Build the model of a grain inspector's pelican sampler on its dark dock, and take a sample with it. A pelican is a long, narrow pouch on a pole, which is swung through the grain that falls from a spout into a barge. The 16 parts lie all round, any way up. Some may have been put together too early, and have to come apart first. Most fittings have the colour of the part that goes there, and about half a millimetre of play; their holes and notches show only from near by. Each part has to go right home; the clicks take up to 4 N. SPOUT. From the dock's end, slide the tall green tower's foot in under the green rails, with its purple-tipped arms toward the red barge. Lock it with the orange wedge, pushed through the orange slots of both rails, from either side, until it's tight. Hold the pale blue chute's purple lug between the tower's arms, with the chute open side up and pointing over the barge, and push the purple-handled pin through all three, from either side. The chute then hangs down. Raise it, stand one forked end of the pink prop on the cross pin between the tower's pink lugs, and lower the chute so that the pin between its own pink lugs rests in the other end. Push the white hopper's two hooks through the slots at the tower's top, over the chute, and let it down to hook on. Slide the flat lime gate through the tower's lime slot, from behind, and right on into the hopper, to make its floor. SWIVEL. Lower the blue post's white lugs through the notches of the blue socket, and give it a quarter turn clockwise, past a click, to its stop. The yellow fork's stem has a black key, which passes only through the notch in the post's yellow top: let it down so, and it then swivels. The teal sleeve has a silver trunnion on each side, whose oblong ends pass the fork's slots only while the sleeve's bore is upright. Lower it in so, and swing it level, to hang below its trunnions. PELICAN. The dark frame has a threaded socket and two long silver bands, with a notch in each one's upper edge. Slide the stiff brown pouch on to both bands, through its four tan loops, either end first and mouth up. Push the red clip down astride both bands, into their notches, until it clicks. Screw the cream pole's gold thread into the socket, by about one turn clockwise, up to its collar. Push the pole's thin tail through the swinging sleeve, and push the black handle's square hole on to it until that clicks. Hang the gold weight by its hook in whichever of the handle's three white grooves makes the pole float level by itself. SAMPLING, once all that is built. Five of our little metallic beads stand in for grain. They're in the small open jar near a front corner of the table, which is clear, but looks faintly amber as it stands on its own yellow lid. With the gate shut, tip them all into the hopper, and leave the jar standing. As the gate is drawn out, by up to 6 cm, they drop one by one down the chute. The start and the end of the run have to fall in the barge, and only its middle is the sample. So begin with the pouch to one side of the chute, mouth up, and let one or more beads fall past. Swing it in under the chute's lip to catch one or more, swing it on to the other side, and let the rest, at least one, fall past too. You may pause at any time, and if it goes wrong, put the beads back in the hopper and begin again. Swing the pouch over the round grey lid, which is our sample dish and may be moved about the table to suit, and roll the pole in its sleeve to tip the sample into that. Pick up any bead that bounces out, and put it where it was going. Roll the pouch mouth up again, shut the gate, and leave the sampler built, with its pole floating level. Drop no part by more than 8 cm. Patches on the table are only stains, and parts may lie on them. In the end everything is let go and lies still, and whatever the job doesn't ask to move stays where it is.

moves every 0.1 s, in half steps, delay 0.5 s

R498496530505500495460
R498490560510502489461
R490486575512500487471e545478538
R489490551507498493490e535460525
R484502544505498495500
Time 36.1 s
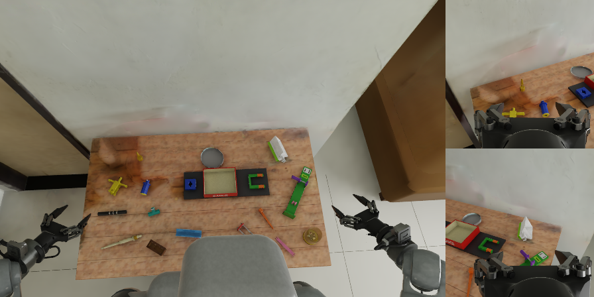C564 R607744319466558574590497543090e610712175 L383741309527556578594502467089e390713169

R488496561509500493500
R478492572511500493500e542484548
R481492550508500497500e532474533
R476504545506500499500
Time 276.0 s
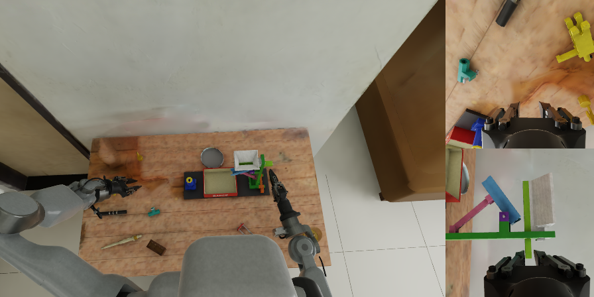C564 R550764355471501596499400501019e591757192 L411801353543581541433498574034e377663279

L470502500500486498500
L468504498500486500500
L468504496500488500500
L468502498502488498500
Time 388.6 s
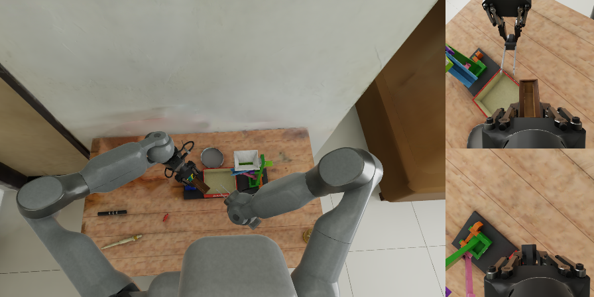C564 R519793326502596529431523431025e580652310 L480777344541591489433521428034e387681297

R495498505 L511492510
R495498503 L509492509
R495498503 L509494509
R495498503 L509494509502500500490
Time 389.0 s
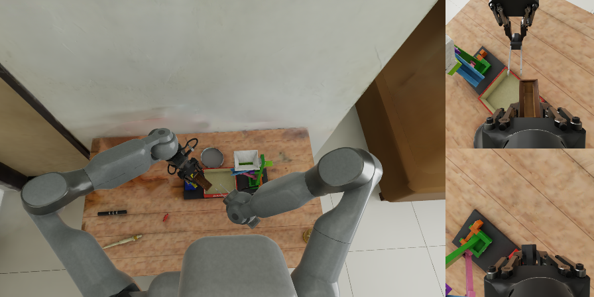C564 R519793327502596530431523431025e579652310 L482775347539591490433522429034e389680299

R495498503 L509492507
R495500503 L509492507
R495500503 L509492509502502500490
R495498503 L509492509
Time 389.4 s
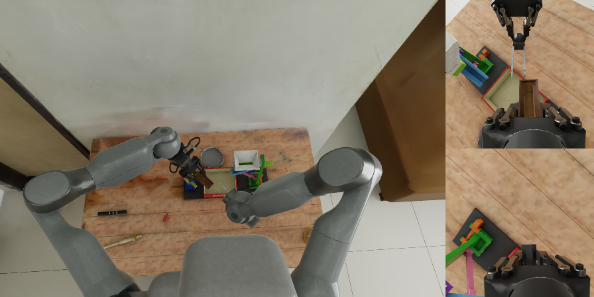C564 R518792327502595530431523431025e579652310 L484774349539592491432522430034e391679300

R495498503 L509492507
R497498504 L509494507502500500490
R497500504 L509494507
L507494505
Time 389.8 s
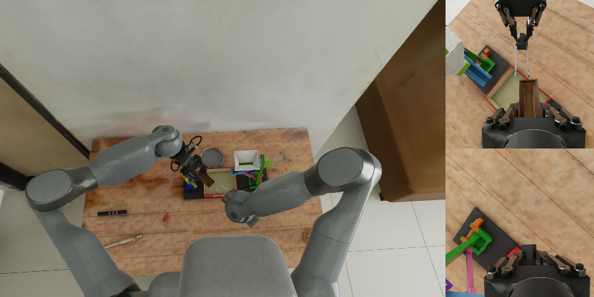C564 R518792328502595530431523431025e579651310 L485774350538592492432522430034e392679301

L503494505
L502496500
L504496501
L504496501
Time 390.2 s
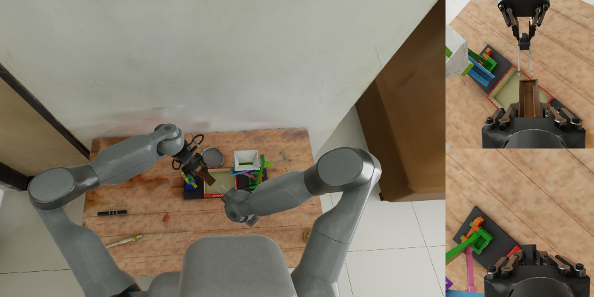C564 R517792328502595530431523431025e579651310 L486773351537592493431522431034e393678302

L504496501
hold
hold
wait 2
R494498501
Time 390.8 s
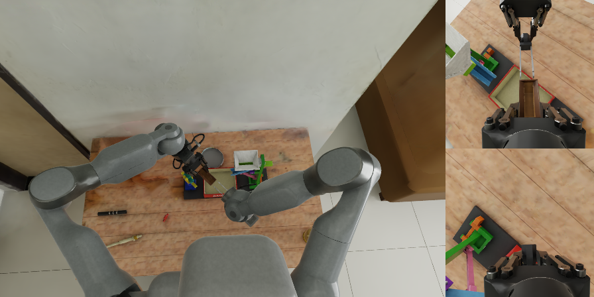C564 R517792329502595530431523431025e578651310 L486773352537592493431523431034e394678302

R490498503
R489498505500500502490
R494500503
R495500503
R495498505
R495498503
R495498503
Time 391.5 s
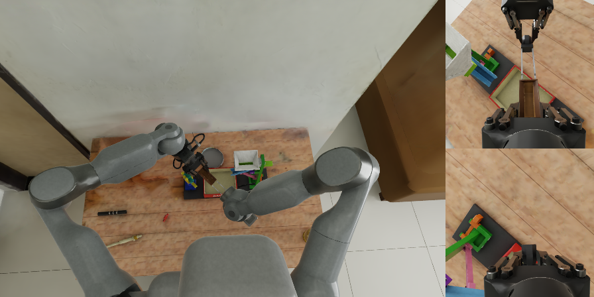C564 R516791329502595530431523431025e578651310 L487772352538592493431523431034e394678302

hold
Re506506501
Re508506501
hold
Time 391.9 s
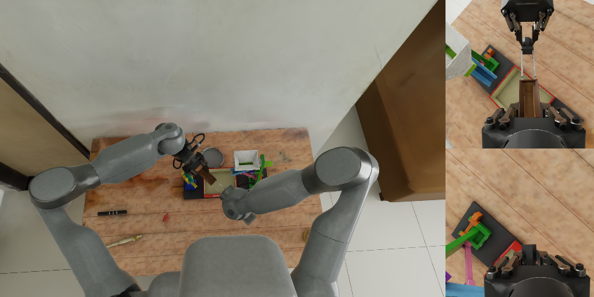C564 R515791330501595530431522431025e577651310 L487772352538592493431523431034e394678302

hold
R496498501
R494496503
R491494507
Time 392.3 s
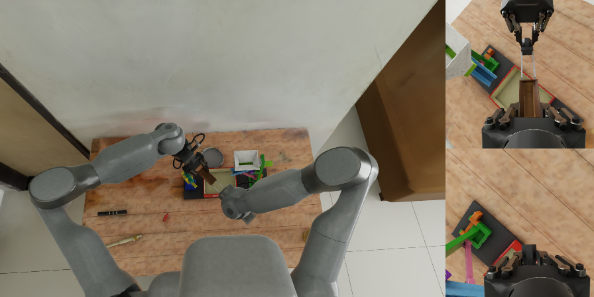C564 R514791330501595530431522431025e577651310 L487772352538592493431523431034e394678302

R491494507
R489494509
R487492508
R485490510
R487492508
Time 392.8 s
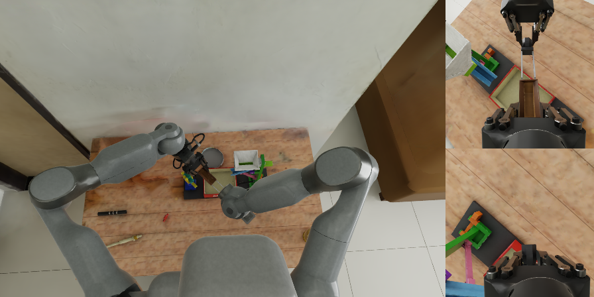C564 R514791330502596529431522431025e578652311 L487772352538592493431523431034e394678302

R491494505e506508503
R491494505e506508503
R489496505
R494496503
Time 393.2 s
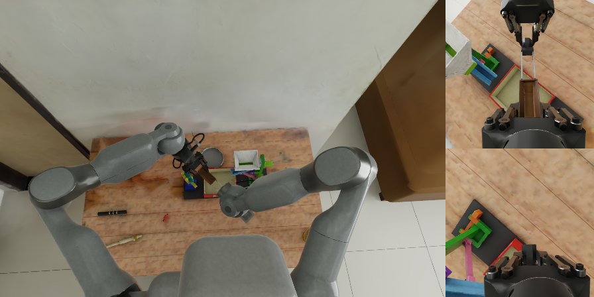C564 R513790331502596529431522431025e577652311 L486772352538592493431523431034e394678302

R494496503
R494496503
R491494505
R494496503
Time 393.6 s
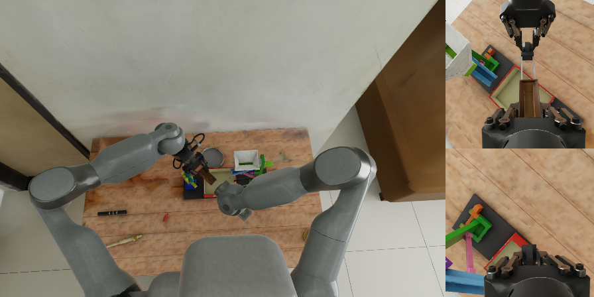C564 R511789333501595530431522431025e577652311 L487772352538592493431523431034e394678302

R491494505e504506503
R491494505e504506503
R489496505
R493496505
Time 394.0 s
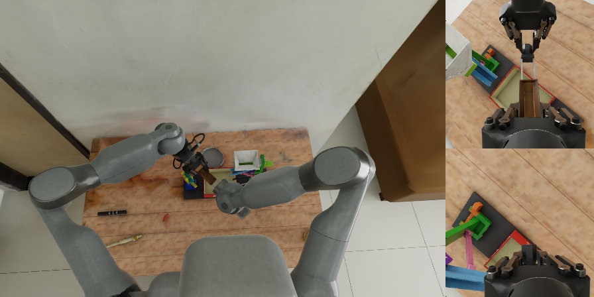C564 R510788334501595530431522432025e577652311 L487772352538592493431523431034e394678302

R494496503
R494496503
R491496505
R493496505
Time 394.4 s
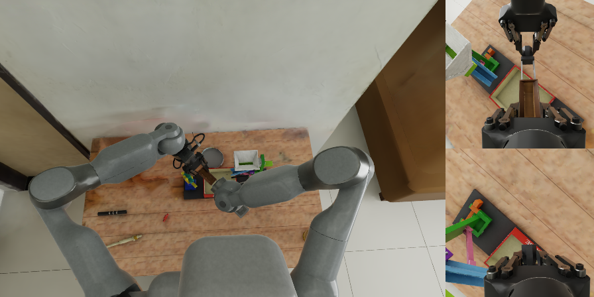C564 R509787335501595530431522431025e576653312 L487772352538592493431523431034e394678302

R493494505
R491494505
R489494507
R493494505
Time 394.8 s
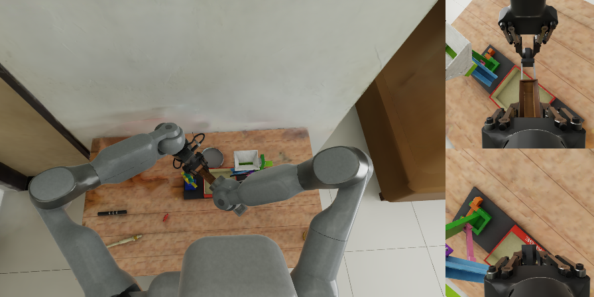C564 R507786336501595530431522431025e576653312 L487772352538592493431523431034e394678302

R491494505
R491494505
R491494505
R493494505
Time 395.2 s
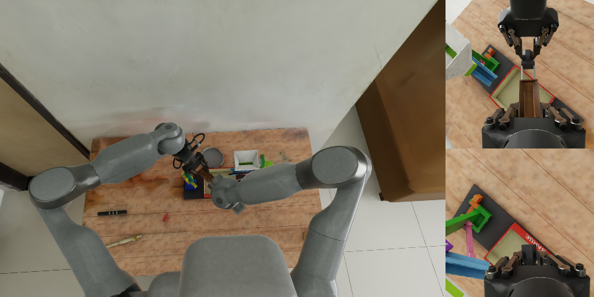C564 R506786337501596530431522431025e575652312 L487772352538592493431523431034e394678302

R491492507e502504502
R491492505e502506502
R489494507
R491496505498502502490
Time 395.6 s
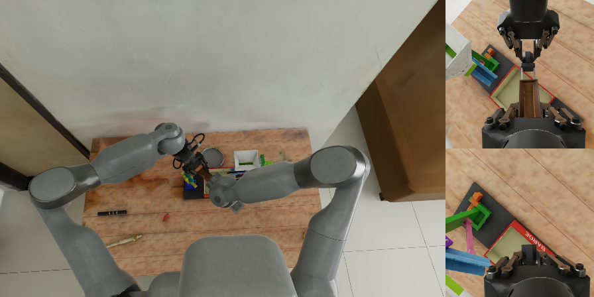C564 R505785338501596529431522431025e574652312 L487772352538592493431523431034e394678302

R493496505
R493496505
R493496505
R493496505
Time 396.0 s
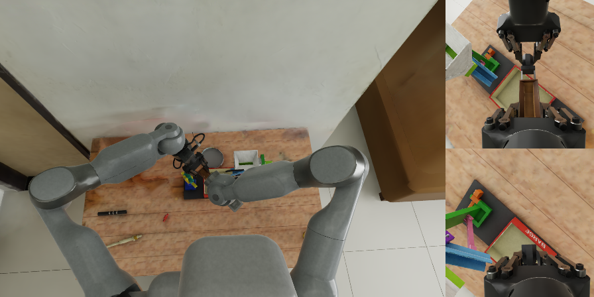C564 R504784339501595530431522431025e574653312 L487772352538592493431523431034e394678302

R491494507
R489492509
R486492510
R489492509
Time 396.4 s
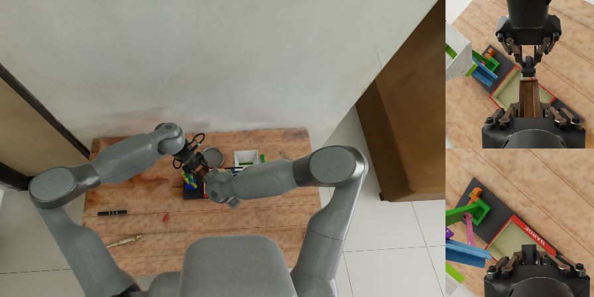C564 R502783340501596529430521432025e573653312 L487772352538592493431523431034e394678302

R491494507
R491494507
R491494507
R493494505
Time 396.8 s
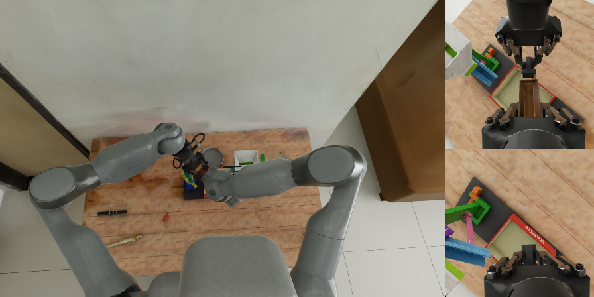C564 R501783341501596528430521432025e572652313 L487772352538592493431523431034e394678302

R495496503
R498496502
hold
hold
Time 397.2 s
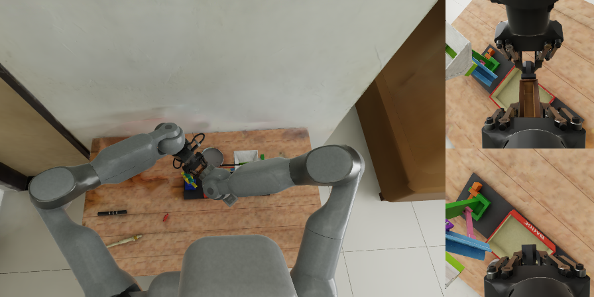C564 R500782342501596529430521432025e571652313 L487772352538592493431523431034e394678302

hold
hold
L498500500502500500514
L498500500502500500508
L498500500500500500506
L497500504
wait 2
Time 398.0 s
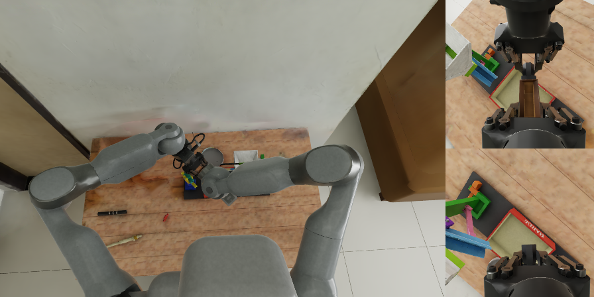C564 R499781342501596529430521432025e571652313 L487772352538592493431523431034e394678302

hold
hold
L496490499
L490478501
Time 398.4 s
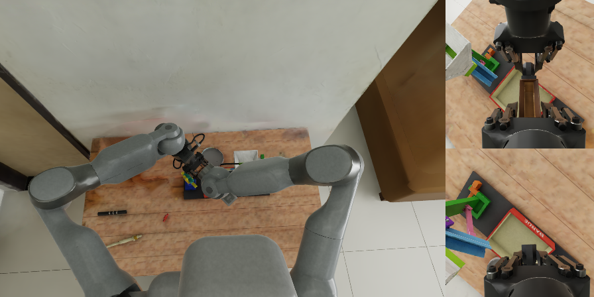C564 R499781342501596529430521432025e571652313 L487772352538592493431523431041e394678302

L490476503
L491474505
L492472501
L489470505
L492474503
R505504493498500498490 L486490496498498498500
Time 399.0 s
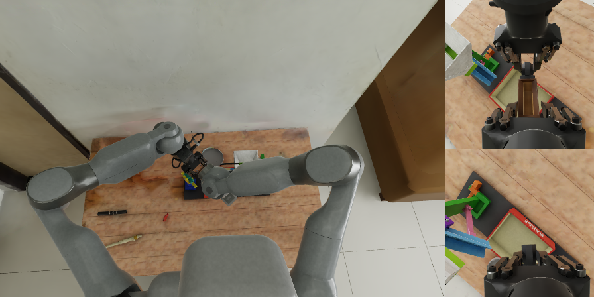C564 R499781342501596529430521432025e571652313 L485770352537592493431523431041e393677302

R510508487 L479502491496498497500
R513510482496500497490 L474510486494498497500
R515510480494500497490 L476514485494498497500
R515510482494502499490 L476514485494496497500
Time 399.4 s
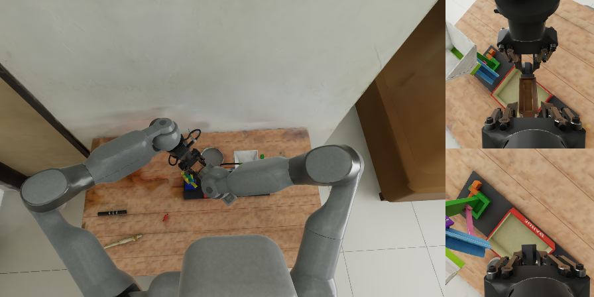C564 R499781342501596529430521432025e571652313 L483765352537592493431523431041e391675300

R517512478494502499490 L478514485494496497500
R518514474492502497490 L482514487494498497500
R518514470492502497490 L484514488494498497500
R518514472492502497490 L485516488494498497500
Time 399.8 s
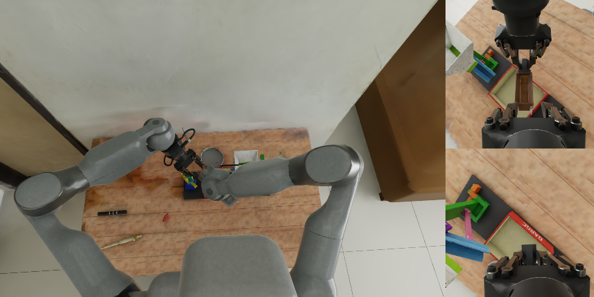C564 R500782340502596527430521431025e571652313 L480765351539592492432523430041e388676297

R520516472492502497490 L483516490494498497500
R520516474492500499490 L483516490
R520516472492500499490 L481514491496496499500
R518514472492502497490 L483514490496496497500
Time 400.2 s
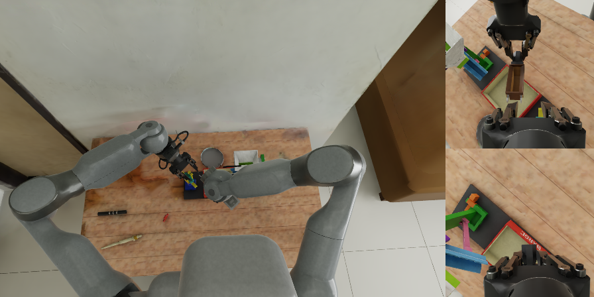C564 R503784336503597524430519431025e572652313 L476768348541590489434521428041e385678295

R518514472492502497490 L485516488494498497495
R518514472494500497490 L485516488494498497495
R518516472492502497490 L483514490
R518516472492502497490 L483514490496496497500
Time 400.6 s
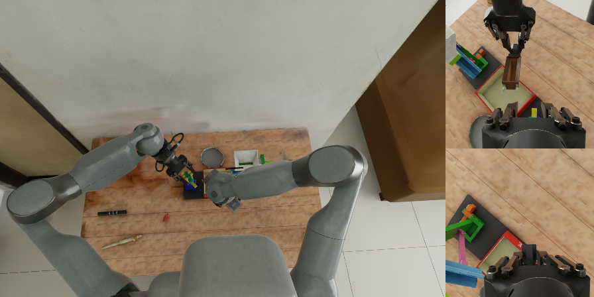C564 R506786332505598519430517431025e573653313 L473770346543589487435520427041e383680293

R520514472492502497490 L485516490494496497500
R520514470492502499490 L484516488494498497500
R520514472492502499490 L481516489496498499500
R518514472492500497490 L483514492496498499500
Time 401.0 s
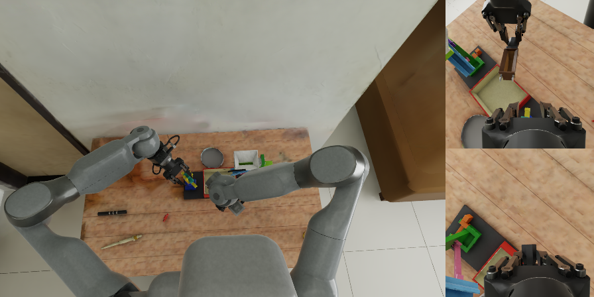C564 R509788327506599515429515431025e574653313 L470773344544588485436519425037e381681291

R518514472492500497490 L485514490494498497500
R518516470492502499490 L483516490494496497500
R518516470492502499490e498498500 L481516489496496499500
R518514470492502497490e494496499 L483516490496498499500
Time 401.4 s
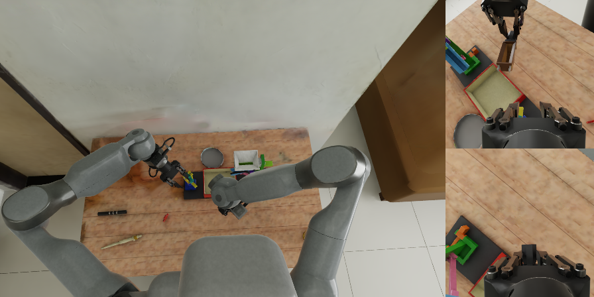C564 R512790322508599511429513431025e575654313 L467775342546587483438518424037e379683289

R518512474494500497490 L483514490496498497500
R518512474494500497490 L481516489494496497500
R518514472492502497490 L481516489494496497500
R518514472492502497490 L483516490
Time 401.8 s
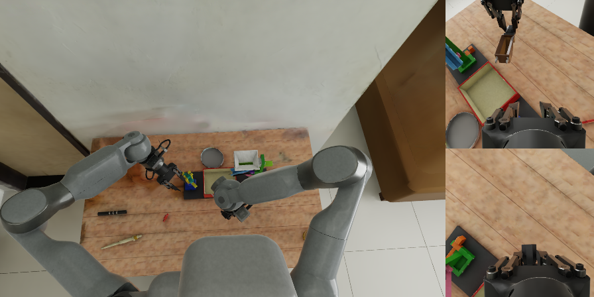C564 R515793318509599506428511431025e577655313 L464778340548586481440516422037e378684288

R518514470492502499490 L483514490496498499500
R518514470492502499490 L483514490494498497500
R518514470492502497490e496498501 L483516490494496497500
R518514470492500497490e492498501 L481516491496496499500
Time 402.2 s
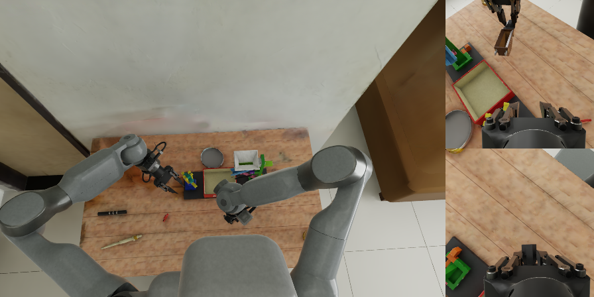C564 R518795313511599503428510431025e576655313 L461781338549585479441515421037e376686286

R518512470492500497490 L483514490496498499500
R518512474494500497490 L483514490496498497500
R518512472492500499490 L481516489494496497500
R516514470492502499490 L483516492494496497500
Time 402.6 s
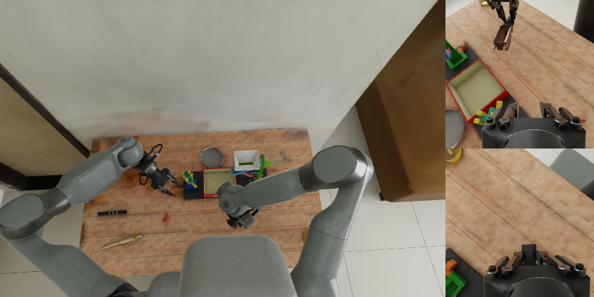C564 R521797308512599498427507432025e577656313 L458783336551583477442514420037e375687284

R516514472492502497490e498504502 L483516492496498497495
R518514470492502497490e494502503 L483516490496498499495
R518512470492502497490 L481516489494496499500
R518512470492500497490 L483514490494496497500
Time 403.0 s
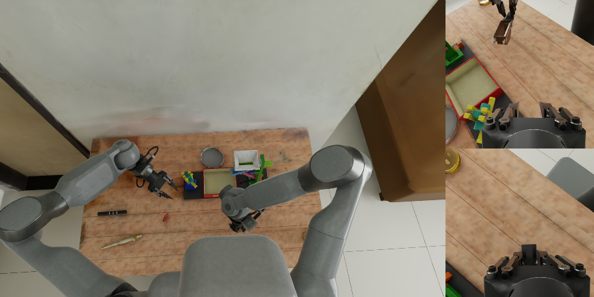C564 R525800304514599494427506432025e577657314 L455786334552582476443512419037e373689283

R516514470492500499490 L481516489496496497500
R518514468492502499490 L481516489496498499500
R518514468492502497490 L483516490494498499500
R516512472492502497490e494504503 L483514492
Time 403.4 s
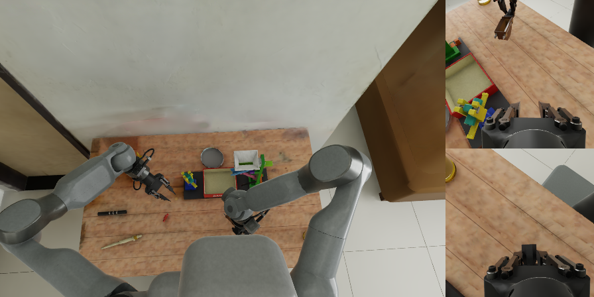C564 R528802299515598489426504433025e577658314 L452788332554580474445511417033e372690281

R511514477494500499490 L481516489494496497500
R510516483 L478518487494496497500
R508518485496500499490 L476520485494496497500
R508518483 L478518487494496497500
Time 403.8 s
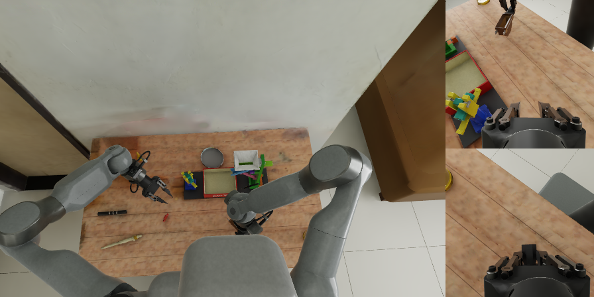C564 R531804295516598485426502433025e577659315 L449791330555579473446509416033e371691280

R508516487496502499490 L480518487494496497500
R506514489e489506507 L481516489
R505514491e487504506 L485514490496498499500
R505510495 L487512492496498499500
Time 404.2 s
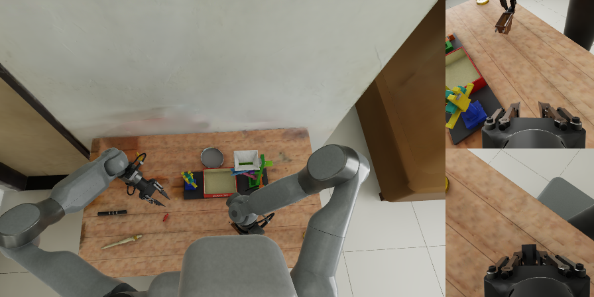C564 R533807291517597483426501433025e577661315 L446794328557577471448507415033e371693279

R503506496 L487512492496498499500
R501504496 L487512492496498497500
R501504496 L487510492
R503504496 L487510492496498499500
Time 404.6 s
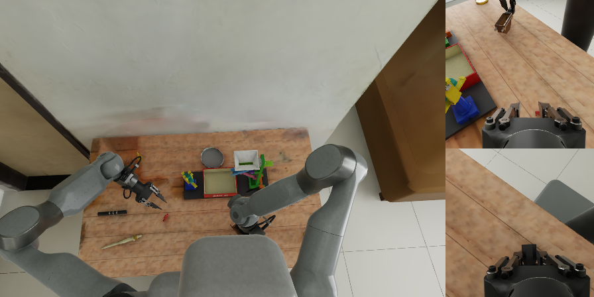C564 R534809289517597481425500434025e576663316 L442797326559575470449506414033e370694277

R503504496 L489508494
L491508495498498500500
R500502500 L493508495
R500504500 L491508495496498499500
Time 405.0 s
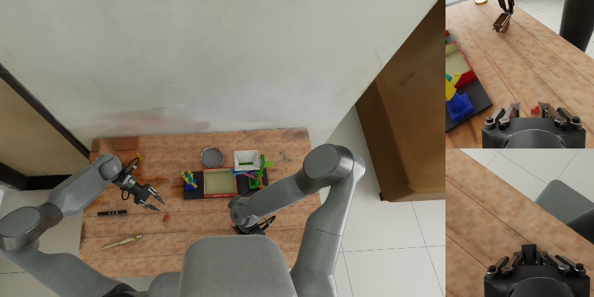C564 R534810289517597481425500434025e575663317 L440799324560573469450504414033e370695277

L491508495
L491508495
L493508495498498498500
R500502500 L491508495
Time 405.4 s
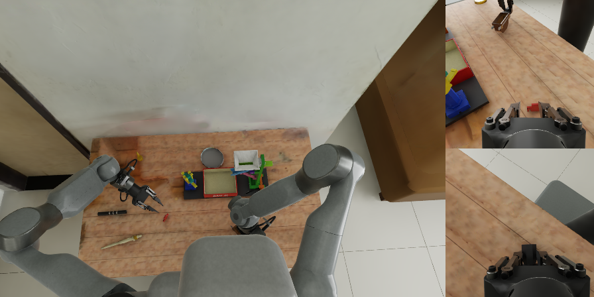C564 R534811289517597481425500434025e575663317 L438800323561573468451503413033e370696276

L491508495
R500502500 L491508495498498500500
R500502500 L493508495
L494506497
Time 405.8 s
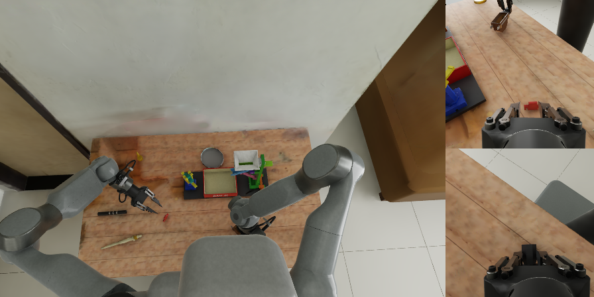C564 R534811289517597480425500434025e575664317 L437801323561572467451502413033e369696276

hold
hold
hold
hold
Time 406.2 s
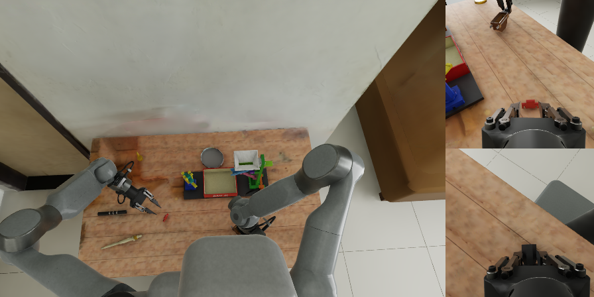C564 R534811289517597480425500434025e575664317 L436802322562571467452502412033e369697276

L503512496498500500517
L507522495498500500517
L509528493498500500512
L507528495
L507526495
L507522495
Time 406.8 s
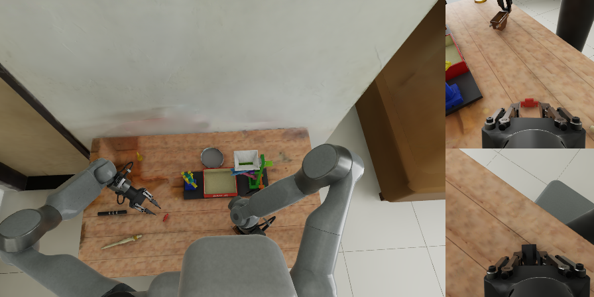C564 R534811289517597480425500434025e575664317 L435803322562571467452501412035e369697276

L505516497
L505516497
L506516497
L507514495e506494513
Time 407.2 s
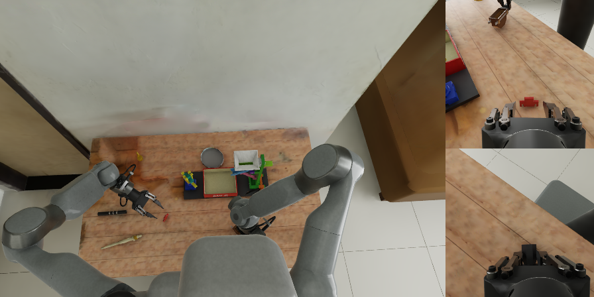C564 R534811289517597480425500434025e575664317 L437808321563570467453501412049e370699278

L507512495e506492513
L505510497
L506508499
L506508497
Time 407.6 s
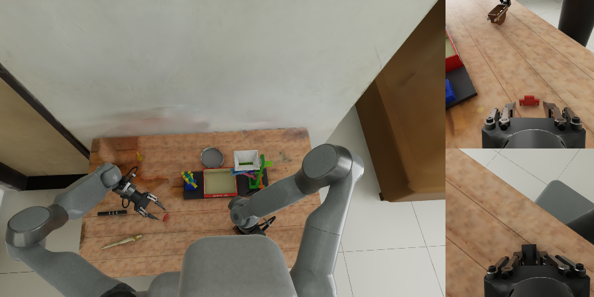C564 R534811289517597480425500434025e575664317 L438811320563570467453501412049e371701279

L505510497
L505510497
L505508497
L505508497
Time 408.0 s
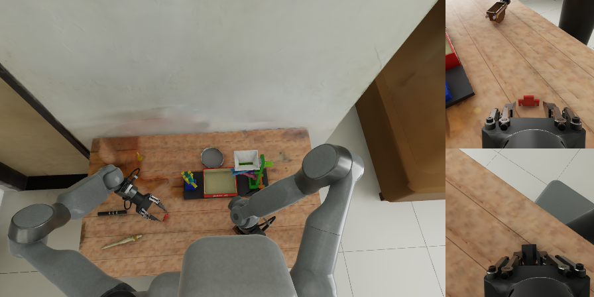C564 R534811289517597480425500434025e575664317 L440814319563570467453501412049e372700281

L505508497e507492511
L507508495e507492511
L506506497
L506506497
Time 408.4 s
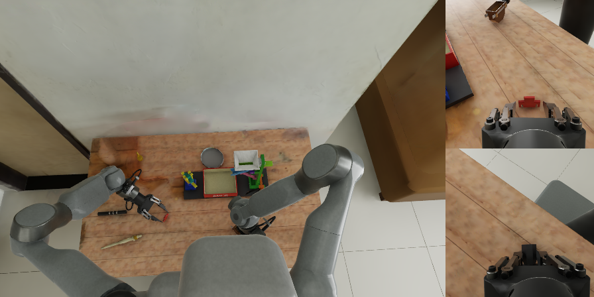C564 R534811289517597480425500434025e575664317 L441815319563570467453501412049e373701281

L506508497
L505506497
L502502498
hold
